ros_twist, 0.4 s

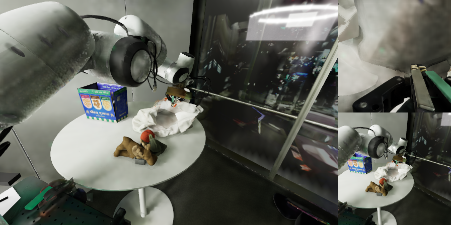R 841 -11 143, 25 30 -92, -31 93 22, 1. Camera 36 -313 500, 83 34 -44, 39 -92 4

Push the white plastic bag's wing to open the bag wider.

twist: {linear: {x: -0.076, y: 0.071, z: -0.013}, angular: {x: 0.04, y: 0.31, z: 0.09}}
gripper: {position: 0.000}
